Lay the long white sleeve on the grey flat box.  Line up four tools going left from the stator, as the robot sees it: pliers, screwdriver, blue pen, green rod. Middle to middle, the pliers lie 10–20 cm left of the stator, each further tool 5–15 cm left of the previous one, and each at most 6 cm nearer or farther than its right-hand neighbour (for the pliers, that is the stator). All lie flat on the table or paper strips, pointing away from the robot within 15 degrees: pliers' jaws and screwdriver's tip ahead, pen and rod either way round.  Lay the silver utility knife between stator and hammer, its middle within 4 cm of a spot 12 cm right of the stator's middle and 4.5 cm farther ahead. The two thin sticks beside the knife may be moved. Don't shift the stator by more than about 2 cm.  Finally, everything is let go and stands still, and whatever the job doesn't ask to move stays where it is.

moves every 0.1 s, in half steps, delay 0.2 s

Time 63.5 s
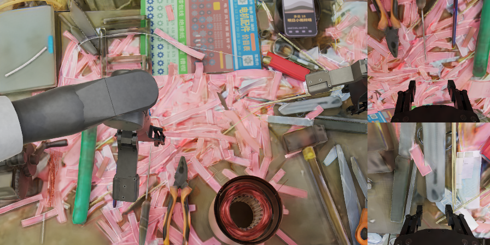C575 R592754332500600501487499599040e612653263 L475728301500600501401500513055e414621270

R498510498e495492507
R502506500
R502508500
R500500500
R500500500
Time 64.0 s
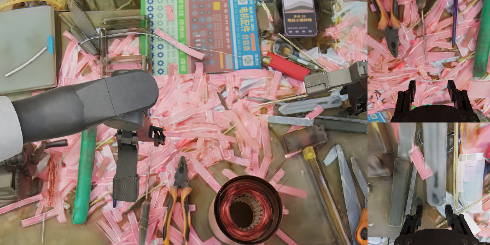C575 R592756332500600500487500599039e612652264 L475728301500600501401500513055e414621270

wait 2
R494500499
R488496500
R474496498
R468498497
R460500495
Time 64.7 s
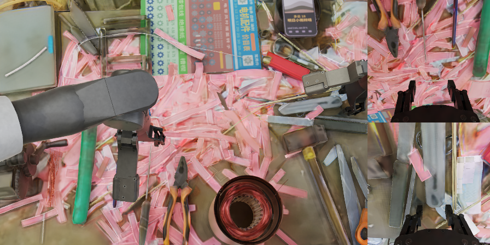C575 R591756332500600500488500599039e611652264 L475728301500600501401500513055e414621270

R458500495
R460500495
R468500497
R482502497500500502461
R492504499500500502461
